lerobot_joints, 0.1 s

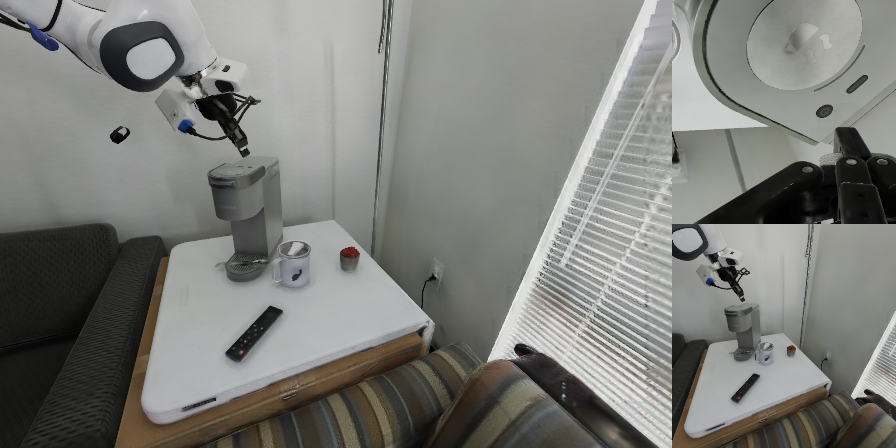R joints 46 37 -38 -90 39 149 13, 790 198 349, 51 12 -85, 29 91 30, 1. Camera 338 -370 500, 76 48 -45, 55 -83 3
{"j1.pos": 45.9, "j2.pos": 37.0, "j3.pos": -38.3, "j4.pos": -90.3, "j5.pos": 38.5, "j6.pos": 149.3, "j7.pos": 12.6, "grip.pos": 1}

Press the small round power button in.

{"j1.pos": 43.9, "j2.pos": 39.1, "j3.pos": -37.4, "j4.pos": -86.9, "j5.pos": 40.0, "j6.pos": 148.3, "j7.pos": 12.7, "grip.pos": 1}
